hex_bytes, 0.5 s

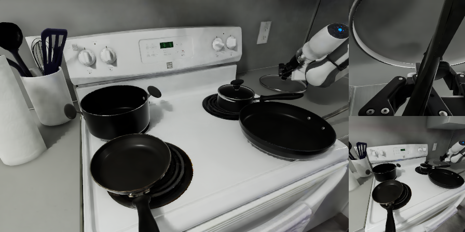R 556 349 935, 3 71 71, -100 0 4, 35. Camera 404, 0 54 84, 100 1 0

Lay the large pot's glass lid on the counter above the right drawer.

8907F48977FF8007FEFF2
